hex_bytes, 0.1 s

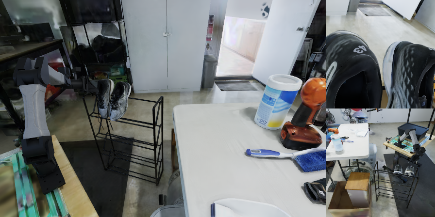R -453 452 946, 70 30 64, 71 -34 -61, 31. Camera 448, -1 53 85, 100 2 0

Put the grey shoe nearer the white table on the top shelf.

7F97FA8048087FE803979
